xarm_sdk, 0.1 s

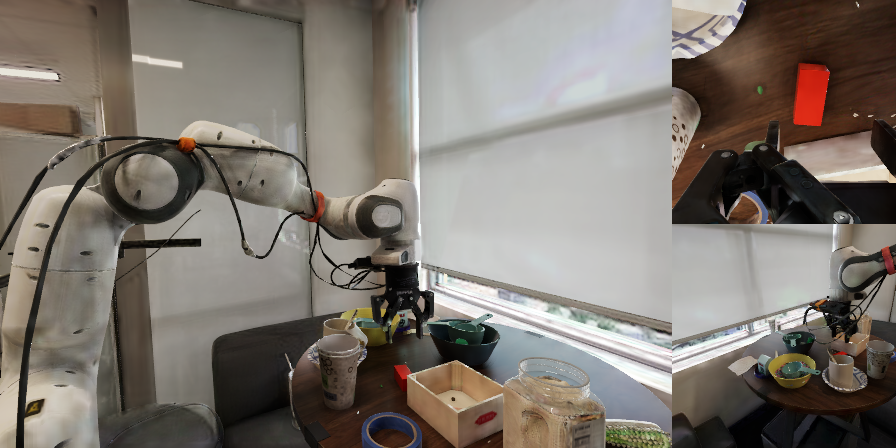R 609 19 104, -1 -6 -100, 97 -23 0, 70. Camera 169 -554 402, 44 90 -6, 90 -44 -2
arm.set_servo_cartesian([608.9, 18.5, 104.2, 179.9, 3.3, 76.7])
arm.set_gripper_position(669)

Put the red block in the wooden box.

arm.set_servo_cartesian([609.5, 19.1, 101.2, 179.9, 3.3, 76.7])
arm.set_gripper_position(665)
